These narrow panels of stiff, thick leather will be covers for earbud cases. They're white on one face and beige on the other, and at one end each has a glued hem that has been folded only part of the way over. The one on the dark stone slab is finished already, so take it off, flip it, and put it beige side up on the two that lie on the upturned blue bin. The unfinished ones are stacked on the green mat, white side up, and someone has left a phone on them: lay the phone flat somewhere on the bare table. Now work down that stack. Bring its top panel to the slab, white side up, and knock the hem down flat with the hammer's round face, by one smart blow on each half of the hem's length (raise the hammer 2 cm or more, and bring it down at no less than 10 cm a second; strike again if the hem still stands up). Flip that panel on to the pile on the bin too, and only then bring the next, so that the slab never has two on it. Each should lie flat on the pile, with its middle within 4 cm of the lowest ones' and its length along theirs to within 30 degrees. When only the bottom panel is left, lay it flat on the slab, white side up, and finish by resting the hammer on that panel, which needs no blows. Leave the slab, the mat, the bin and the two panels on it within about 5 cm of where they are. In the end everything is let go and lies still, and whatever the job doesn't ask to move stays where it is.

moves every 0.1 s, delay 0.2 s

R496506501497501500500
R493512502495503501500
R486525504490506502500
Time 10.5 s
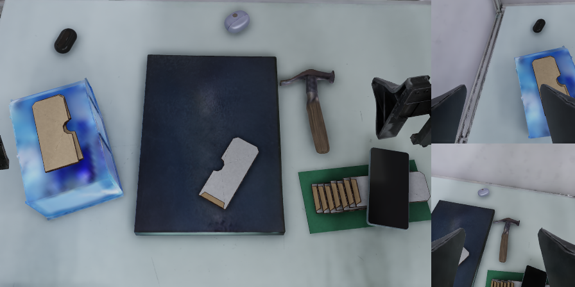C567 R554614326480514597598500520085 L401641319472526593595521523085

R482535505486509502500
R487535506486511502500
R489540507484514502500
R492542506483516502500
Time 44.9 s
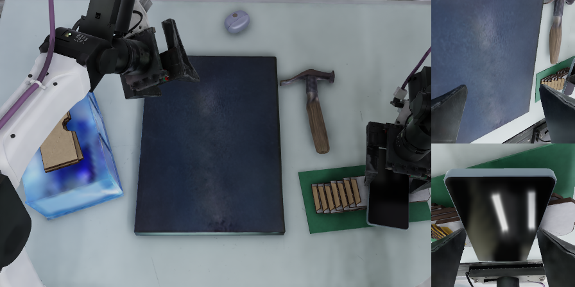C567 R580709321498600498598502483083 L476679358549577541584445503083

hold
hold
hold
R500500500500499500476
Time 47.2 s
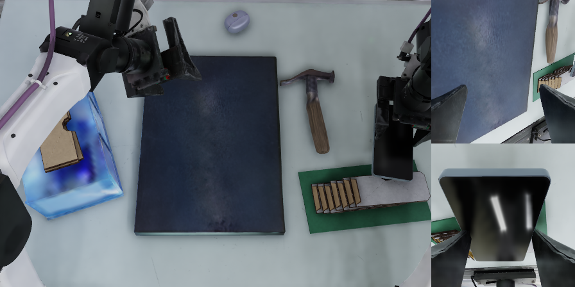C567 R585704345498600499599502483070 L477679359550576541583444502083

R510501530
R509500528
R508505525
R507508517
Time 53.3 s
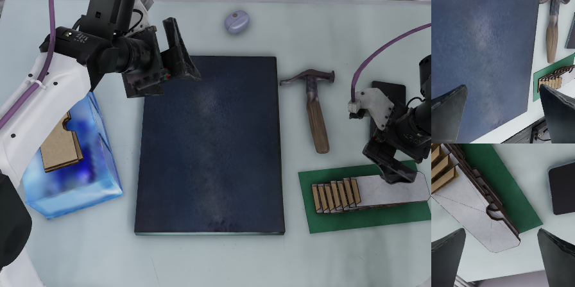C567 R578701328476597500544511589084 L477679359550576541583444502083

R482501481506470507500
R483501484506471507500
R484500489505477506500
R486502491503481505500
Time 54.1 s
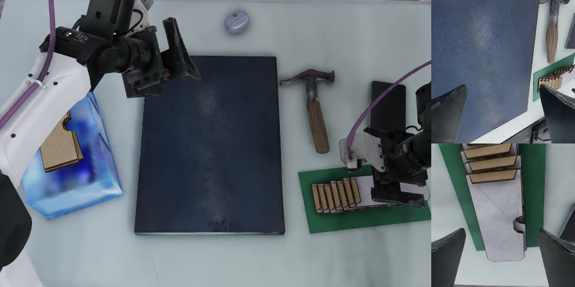C567 R574703318470595496501505600084 L477679359550576541583444502083

R490506498502493504500
R491506499502495503500
R491503501501497503500
R492500502501498503500
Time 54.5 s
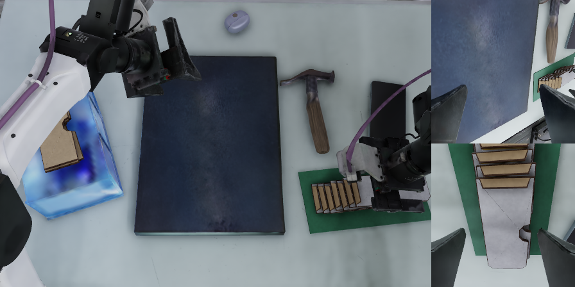C567 R573705316470595494493504600084 L477679359550576541583444502083

R492498502501498503500
R492498501500498503500
R492498501500498503500
R493498500
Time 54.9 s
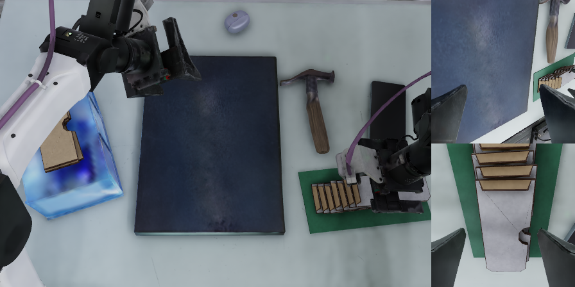C567 R573706316469595495492503600084 L477679359550576541583444502083

R495499500
R497499500
hold
hold
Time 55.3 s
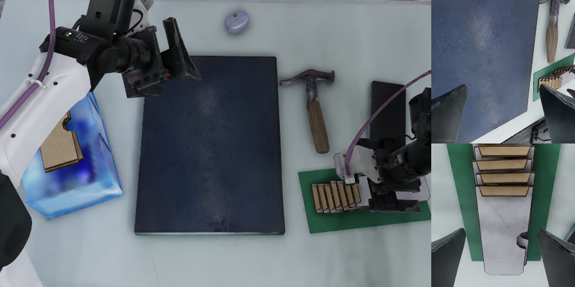C567 R571706316467594495491502600084 L477679359550576541583444502083

hold
hold
hold
hold
hold
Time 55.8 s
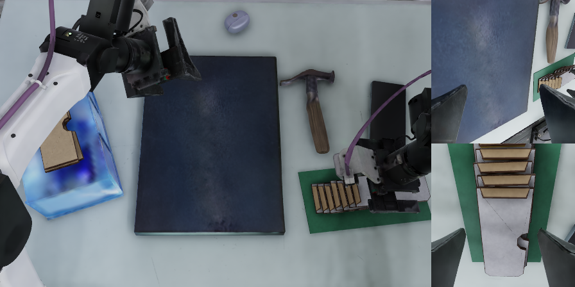C567 R571706316467594494490503599084 L477679359550576541583444502083

hold
hold
hold
R500504500
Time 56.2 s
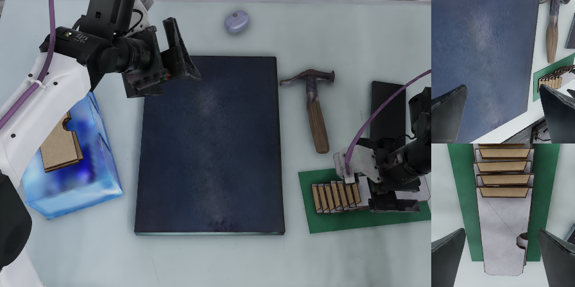C567 R571705316467594494490502599084 L477679359550576541583444502083

R499506501
R499509502
R499512502
R500515501
R500515500
R500513498
R500511497
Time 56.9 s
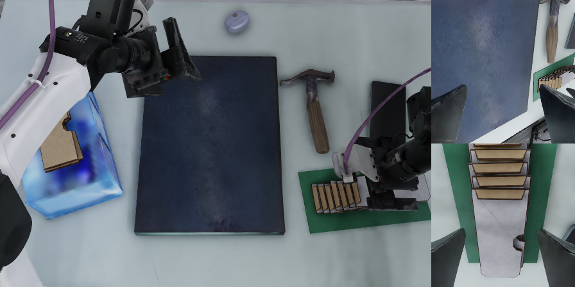C567 R570706317467594495490502599084 L477679359550576541583444502083

R500509497
R500509496
R500509495
R500508496
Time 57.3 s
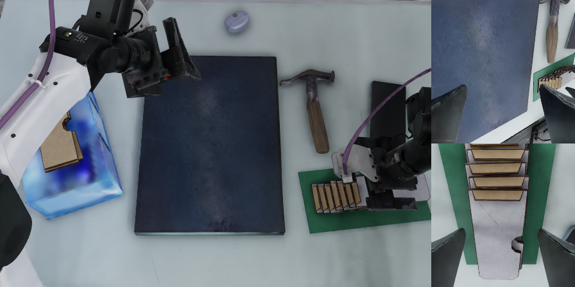C567 R570707318467594496490501599084 L477679359550576541583444502083

R500505498
hold
hold
hold
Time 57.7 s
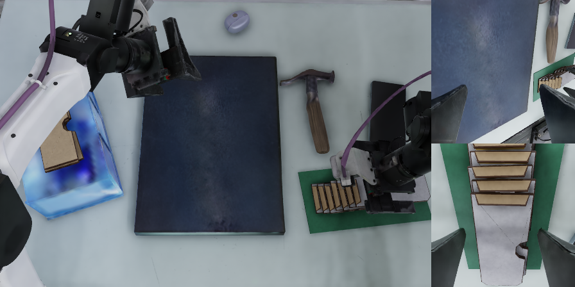C567 R570709317467594494490502599084 L477679359550576541583444502083

hold
hold
R500500498500500499465
R501500498500500499465
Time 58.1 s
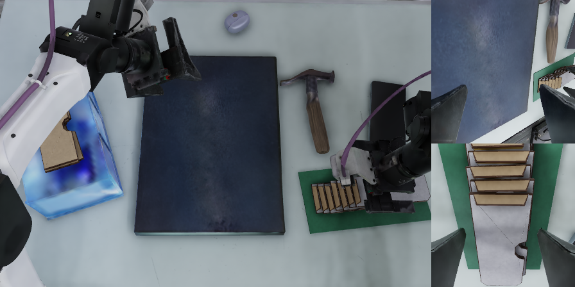C567 R570709317467594495490502599084 L477679359550576541583444502083

R501499498500500499475
R501499499500500499489
R501499499500500499489
R501499499500500499489
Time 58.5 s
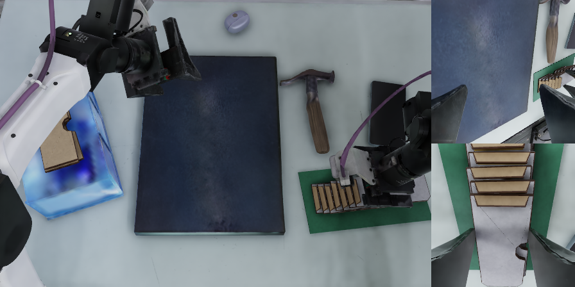C567 R570710317467594494490502599062 L477679359550576541583444502083

R501494499
R501488499
R496480502500504499490
R492472506500507499490
R483472515501514499490
R476474524502520500490
R470481528502525500490
R468485532502529500490
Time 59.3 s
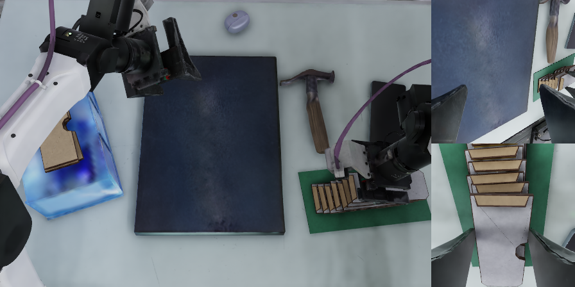C567 R567706318468594494496505600062 L477679359550576541583444502084

R467488537503532500490
R467491539503533500490
R468492541503534500490
R468491542504534500490
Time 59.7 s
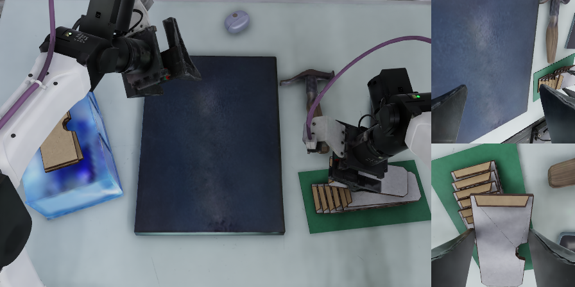C567 R556703324468595501519506598062 L477679359550576541583444502084

R468490544505535500490
R467490544505534500490
R467491543505534500490
R468493543505534500490
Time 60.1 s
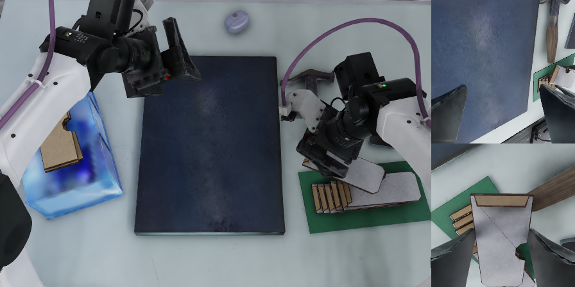C567 R546702332471595508546506589062 L477679359550576541583444502084

R469495542506534500490
R469495542506534500490
R469495542506534500490
R468495543506534500490
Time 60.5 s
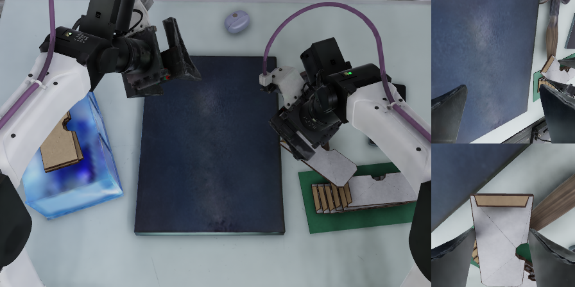C567 R536703340477596515569506572062 L477679359550576541583444502084

R469495543507534500490
R470496541506534500490
R471496539506534500490
R472496537505533499490
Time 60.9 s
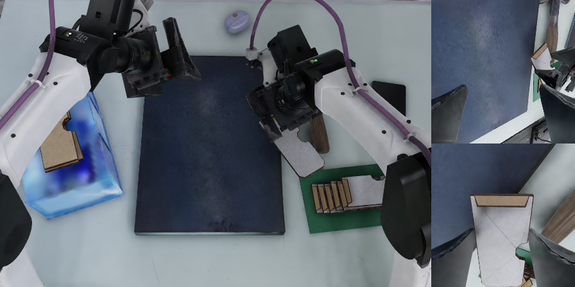C567 R526704350483596522587504549062 L477679359550576541583444502084

R473496535505533499490
R475497533504532498490
R481499527504527498490
R488501521503522498490
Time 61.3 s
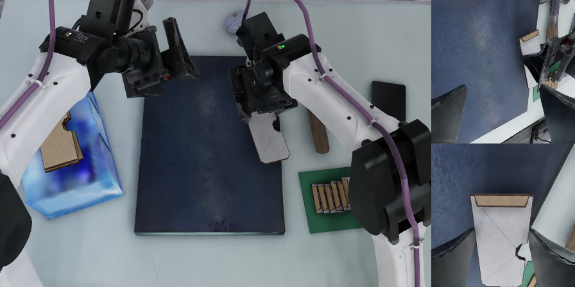C567 R515705359490596527597503523062 L477679359550576541583444502084

R498505513503515498490
R502505511503510498490
R503505511504506498490
R503507511505504498490
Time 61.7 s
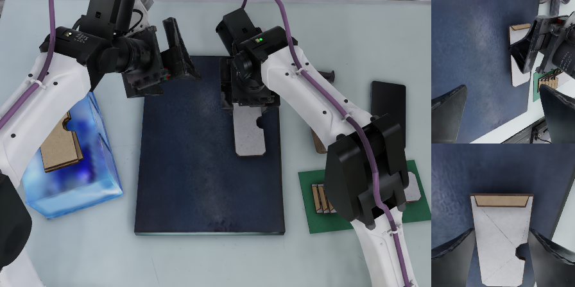C567 R510708363496596527600502505062 L477679359550576541583444502084

R503508511505503498490
R503508511505502499490
R501503512505501499490
R501500514506501499490
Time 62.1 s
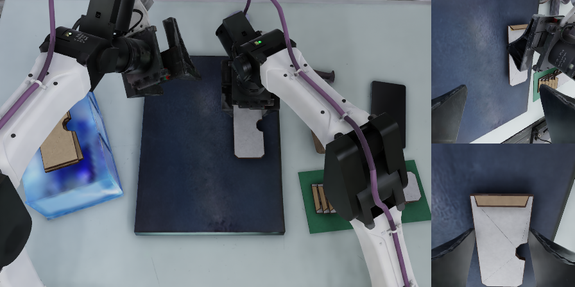C567 R511710362498596526600501501062 L477679359550576541583444502084

R501498514506501499523
R501498514506501499523
R501499513506501499519
R501499513506501499500
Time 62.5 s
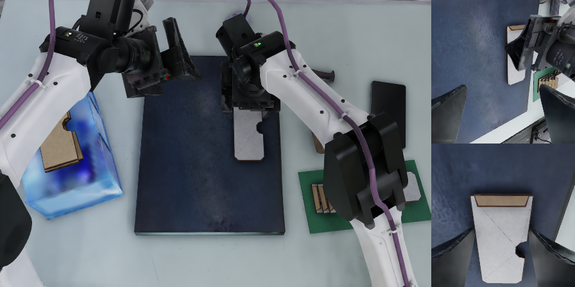C567 R511711362498596526600501501073 L477679359550576541583444502084

R501499511505501499500
R501500508503501499500
R501496504
R501491502
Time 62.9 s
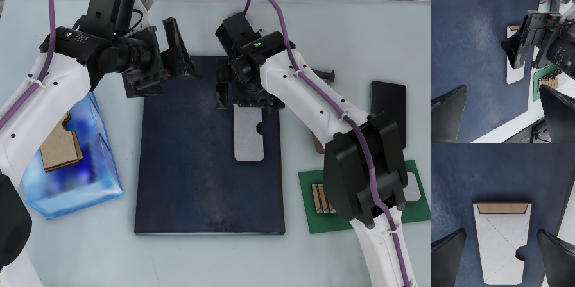C567 R511711365499595530600501501083 L477679359550576541583444502084

R505481502
R510472502
R526474501500498500486
R539477499499497500486
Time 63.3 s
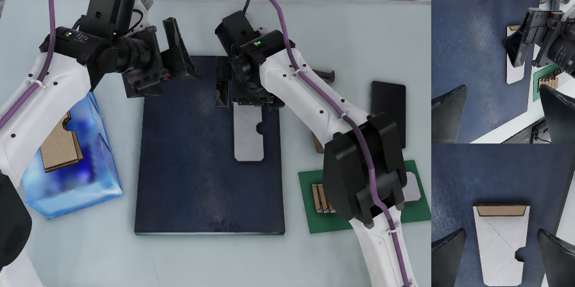C567 R511710366500595532600500500083 L477679359550576541583444502084

R539479498499497500490
R541476501501496502500
R537474502503494504500
R535477500503492505500
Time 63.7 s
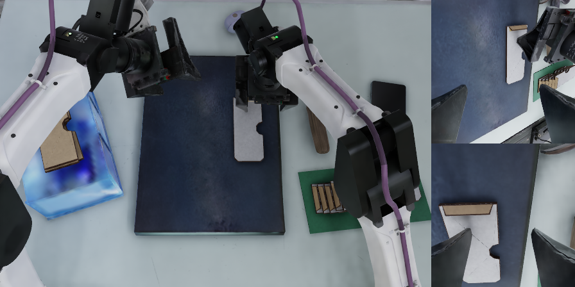C567 R522709366503596528600497499070 L477679359550576541583444502084

R536478501503492505500
R535479504503492505500
R531481504503493504500
R523482502503493504500
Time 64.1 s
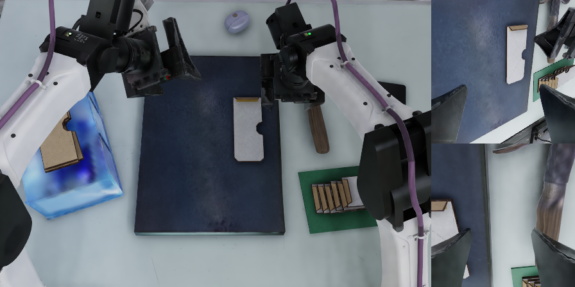C567 R534708365502596528600497501070 L477679359550576541583444502084

R516485501503493504500
R512486500503493504500
R509486501504494504500
R508485501504495504500
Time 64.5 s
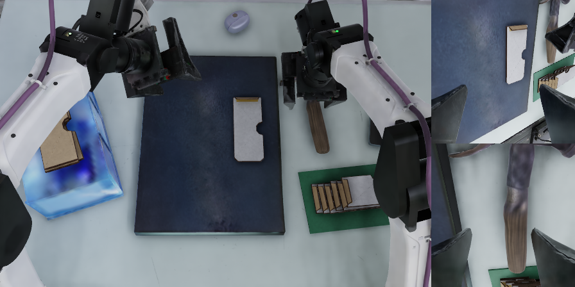C567 R543709366501596527600498503070 L477679359550576541583444502084

R508484501504496504500
R507483502504496505500
R504485502504496505500
R501488501504496504500
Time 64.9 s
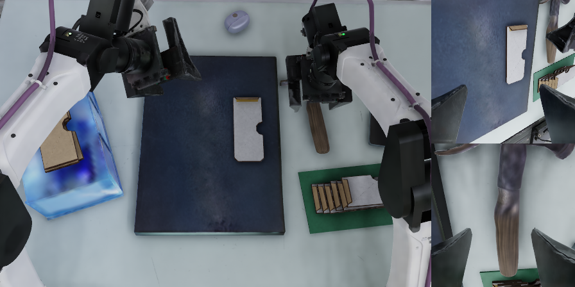C567 R546710366501596527600498506070 L477679359550576541583444502084

R499489501504497504500
R498487500503497504500
R498483502504497504500
R498482502504497504500
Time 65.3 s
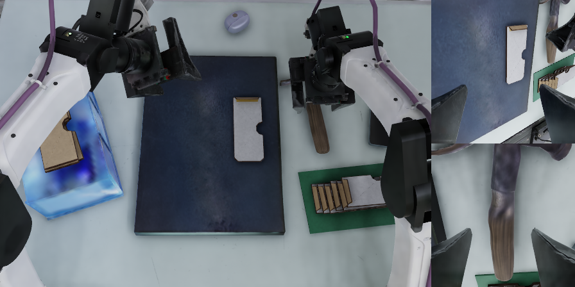C567 R548712365500596527600498507070 L477679359550576541583444502084

R498482501503497504500
R498482500503497504500
R498483500503498503500
R499488499502499502500
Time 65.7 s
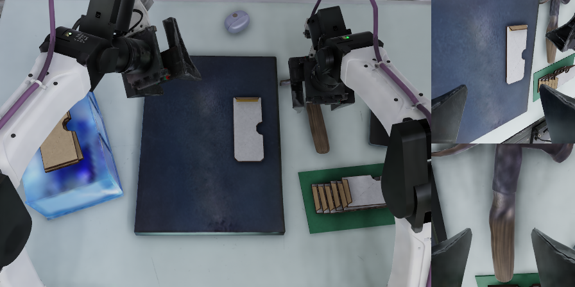C567 R547711366499596528600499508070 L477679359550576541583444502084

R500496499
R500503498
R501507497
R501506498
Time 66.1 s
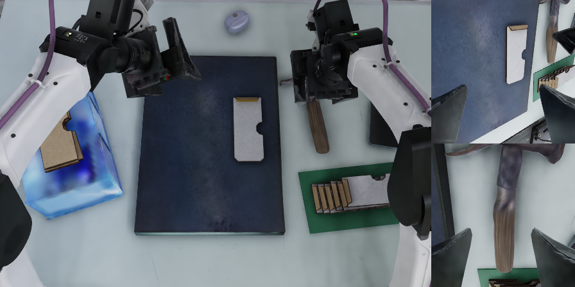C567 R547706367496595532600502509070 L477679359550576541583444502084

R501506498
R501504499
R500504499
R501504499
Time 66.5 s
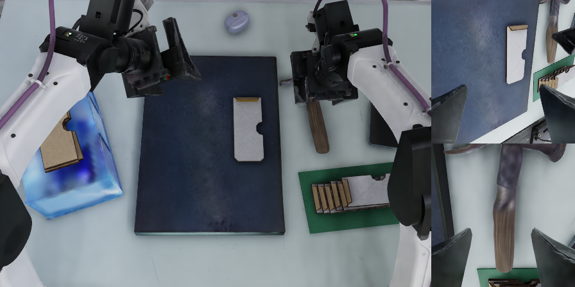C567 R547706366496595531600502509070 L477679359550576541583444502084

R500504499
R500504499
R502509498
R504513496498500499500
R504519496
R502521500
R501517504
R499516506
R499513507
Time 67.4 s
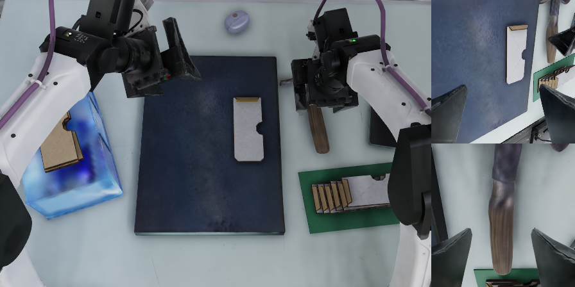C567 R548711363496596528600501509070 L477679359550576541583444502084

R499512507
R500511506
R500512505
R500512505
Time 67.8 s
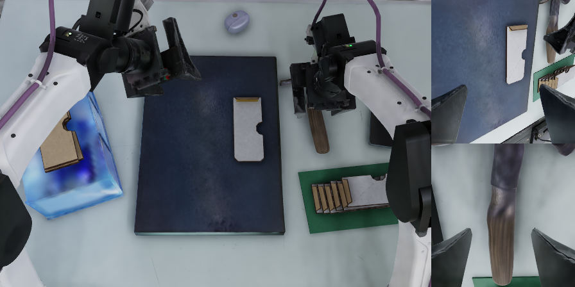C567 R548714364496596528600501509070 L477679359550576541583444502084

R500513505
R500511505
R500508504
R500504505
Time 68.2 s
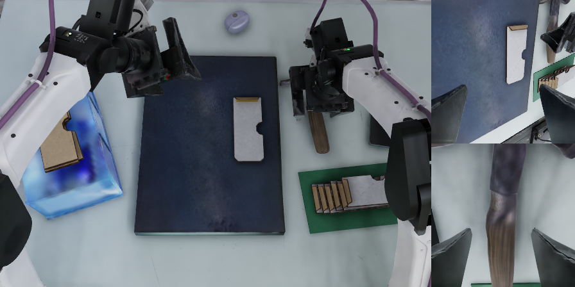C567 R548717364496596528600501509070 L477679359550576541583444502084

R500503505
R500502504
R500502504
R500502503
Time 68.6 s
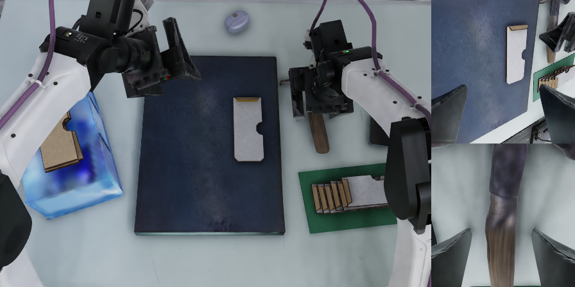C567 R548718364496596529600501509070 L477679359550576541583444502084

R500503502
R500502501
R500502501
R500502500
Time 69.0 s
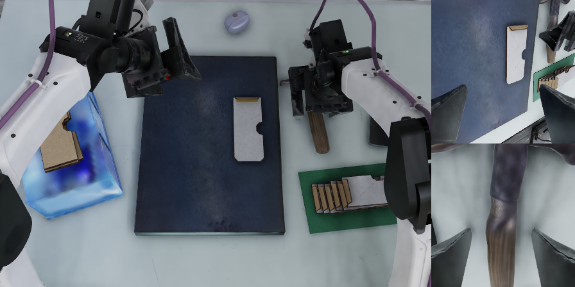C567 R548718365496595530600501509070 L477679359550576541583444502084

R500502500
R500502500
R500502500
R500502499
R500502499
R500502499
R500502499
R500502499500500500460
R500502499500500500460
R500502498499500500460
R500502496498500500486
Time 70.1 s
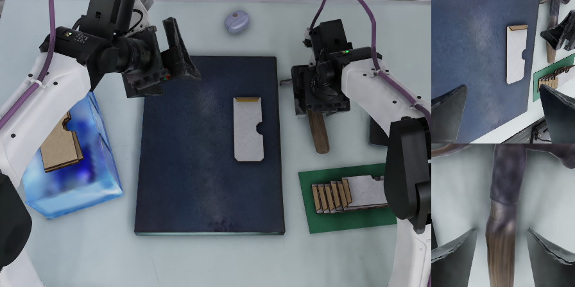C567 R548718366496595531600501509045 L477679359550576541583444502084

R500502496498500500487
R500502496498500500487
R500503496498500500487
R500503496
R500497496
R501491496
R501479496499500501490
R501467496499500502490
R498458495501502507490
R494451496505504512490
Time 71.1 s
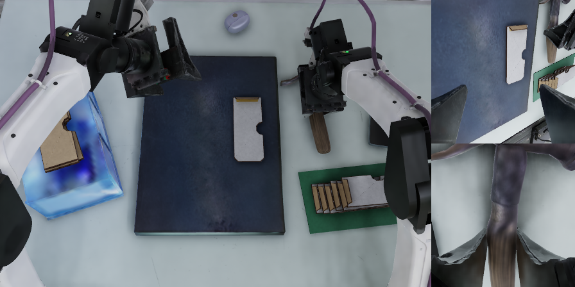C567 R548718366496595531600501509031 L477679359550576541583444502084

R487448499510507519490
R481444499514509524490
R476441504517510528490
R471438513521511530490
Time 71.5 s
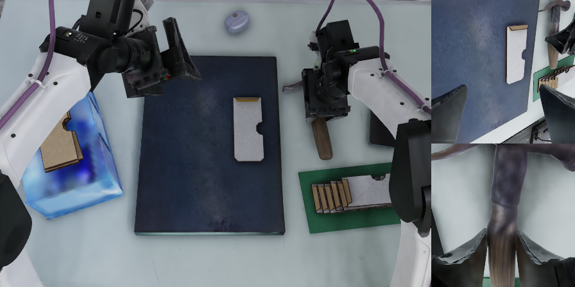C567 R548716360491596525600508506031 L477679359550576541583444502084

R469437519523510532490
R468436522524509533490
R467435522524508534490
R466433522523507534490
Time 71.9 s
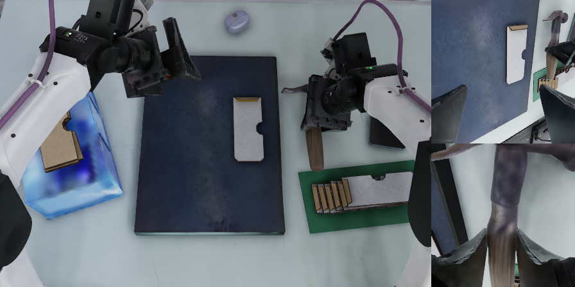C567 R543712354474592530596529495031 L477679359550576541583444502084

R472437524522504527490
R472435523522502528490
R471434522522501529490
R469434517521500533490
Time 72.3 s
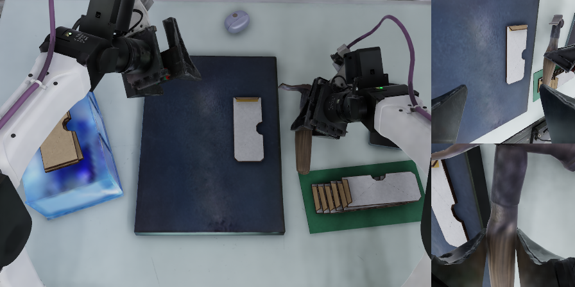C567 R538709353457582537586550489031 L477679359550576541583444502084

R467432515521499535490
R473433519521498528490
R472431518521496528490
R478433520522496521490
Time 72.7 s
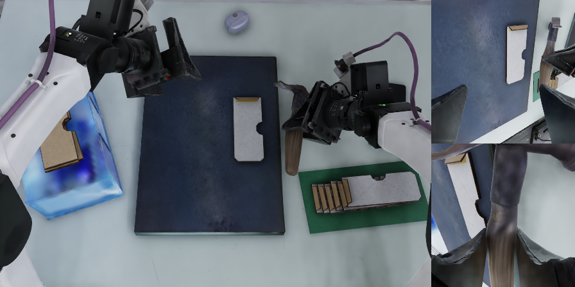C567 R532707351442570541572568485031 L477679359550576541583444502084

R476434515521495525490
R474436510519493528490
R470436507519490532490
R467437505518487533490
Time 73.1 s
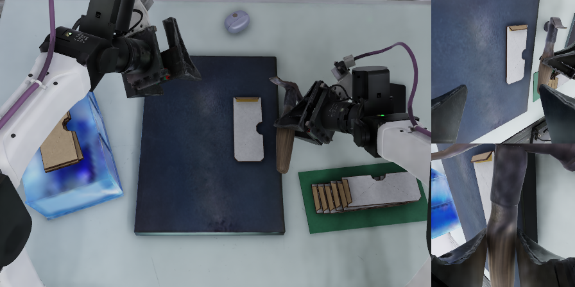C567 R527704351431558544559580487031 L477679359550576541583444502084

R466441503517485533490
R466446499515482531490
R468448496515481528490
R470447494515480524490
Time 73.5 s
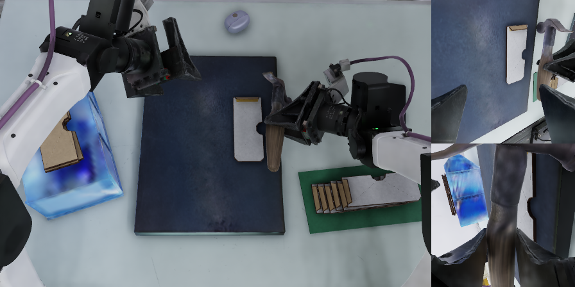C567 R521700351418538543537592490031 L477679359550576541583444502084

R470446488516478521490
R470446485517477519490
R469446483518476517490
R469446482518475516490
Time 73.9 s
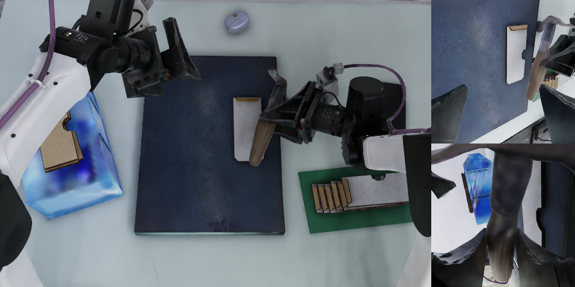C567 R518700353412526541522597488031 L477679359550576541583444502084

R469446481518475515490
R468446479518475514490
R468447478519474514490
R469448478519475512490
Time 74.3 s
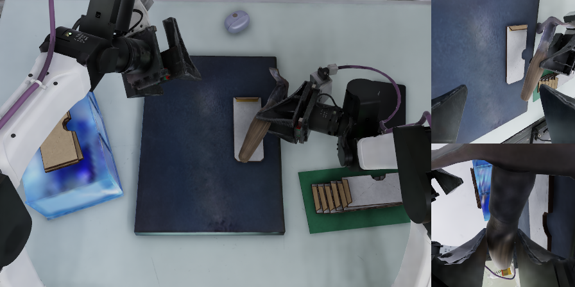C567 R516700353409518537515598487031 L477679359550576541583444502084

R472448478520476511490
R475449478520478509490
R476450478520479508490
R477452479520480507490
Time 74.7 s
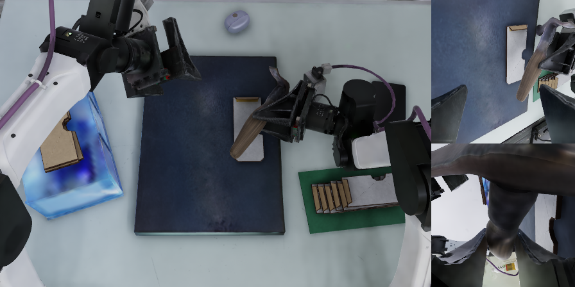C567 R514699353407513534510599488031 L477679359550576541583444502084

R477453480520480507490
R477454480519480507490
R487461488517487505490
R504472501513497503490
